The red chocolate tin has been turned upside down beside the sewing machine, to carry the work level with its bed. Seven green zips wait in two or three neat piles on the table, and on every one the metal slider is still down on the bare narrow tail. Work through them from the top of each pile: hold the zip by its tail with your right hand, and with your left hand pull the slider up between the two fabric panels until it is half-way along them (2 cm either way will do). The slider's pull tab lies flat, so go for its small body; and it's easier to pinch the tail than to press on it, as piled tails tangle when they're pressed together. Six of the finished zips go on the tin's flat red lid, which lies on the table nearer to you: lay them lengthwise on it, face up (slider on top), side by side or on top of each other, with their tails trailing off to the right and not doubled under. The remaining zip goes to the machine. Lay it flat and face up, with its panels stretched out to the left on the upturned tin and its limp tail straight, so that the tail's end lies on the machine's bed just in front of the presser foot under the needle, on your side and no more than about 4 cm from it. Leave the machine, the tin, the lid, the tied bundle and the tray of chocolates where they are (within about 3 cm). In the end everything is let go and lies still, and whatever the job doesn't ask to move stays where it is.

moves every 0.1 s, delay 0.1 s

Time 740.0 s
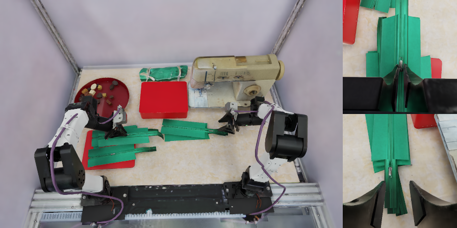C560 R546726359410540514515499599041 L442711342577563509512500401008

R499512489495500500500 L470530466487499496493
R499512488495500500500 L473537466486500496493
R499510490495500500500 L479538467486501496493
R499506494497500500500 L481536469487501496493
R500502498 L483534471488502496493
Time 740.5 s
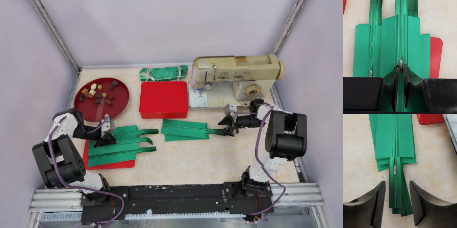C560 R546729356410541513515503599041 L429722337576564512518497402008

L488529474489502495493
L493524476489502495493
L500517480490502495493
L504513482490502495493
L506511483490502494493
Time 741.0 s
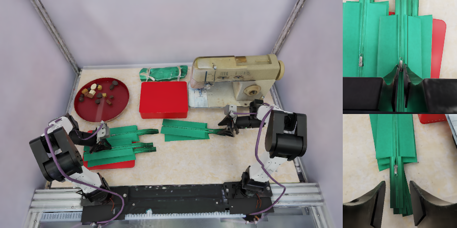C560 R546729356410541513515503599041 L423728335575565511518497402008

L507510482489501494493
L508508482489501493515
L508507482489501493515
L508507482489501493513
L508507482488501493500
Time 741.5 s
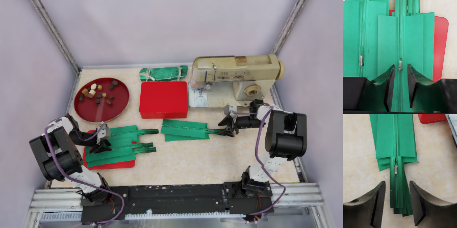C560 R546729356410541513515503599041 L423729335575565511517497401022

L508505483489500493500
L506501486492500495500
L504497490495500497500
L503488494497501498500
L502480497
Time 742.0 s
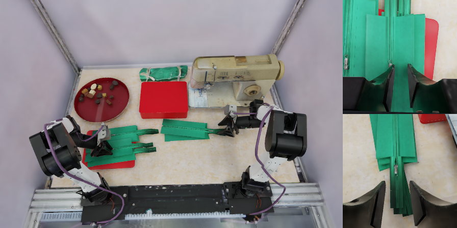C560 R546729356410541513515503599041 L425731330578562505517486402022

L501475500
L501472505503501501500
L511478510505501501500
L523486513505502501500
L536491517505503500500
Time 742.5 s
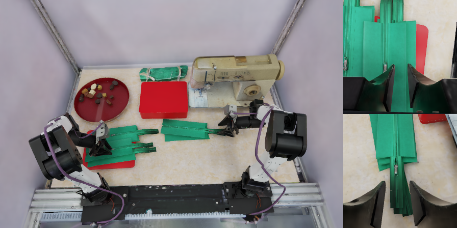C560 R546729356410541513515503599041 L427724329578562502514484402022

L544494521505502499500
L546497525505499498500
L532497524505496498500
L533496527506496497500
L537495528507496496500
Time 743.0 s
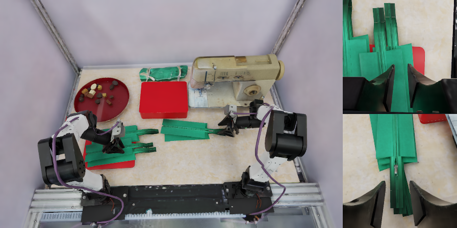C560 R546729356410541513515503599041 L440725330577563495507484402022

L546495529508498496500
L540494527508498495500
L540492530508497494500
L542492531508498494500
L550492530508500493500
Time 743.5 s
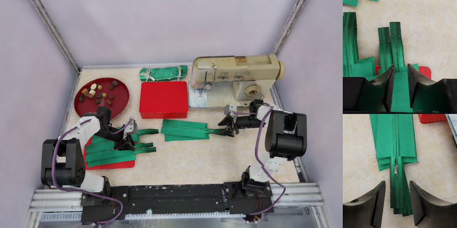C560 R546729356410541513515503599041 L452726334576564495506485401022

L543491526507500493500
L543492528507499493500
L545492529506499493500
L553492530507501493500
L545490528508501494500
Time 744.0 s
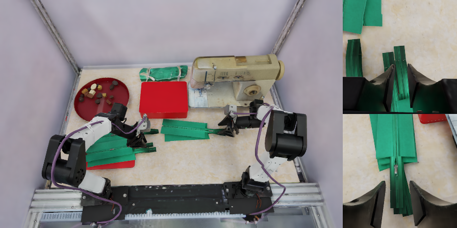C560 R546729356410541513515503599041 L468727336577563491501484401022

L545487534510500494500
L548485538511499494500
L555485539511501494500
L547485534511501494500
L547484534511500494500
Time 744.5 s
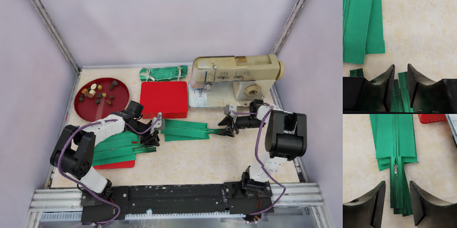C560 R546729356410541513515503599041 L482729340577563488497485401022

L550483534511500493500
L558483535511501493500
L550484532510501493500
L550483531510501492500
L552482531510501492500
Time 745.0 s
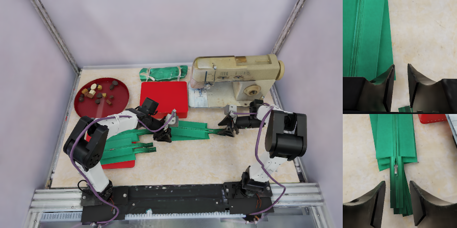C560 R546729356410541513515503599041 L494730344577563487495486401022

L560482532511502491500
L552482528511502492500
L552482527510502492500
L553481528510501492500
L561481530510502491500
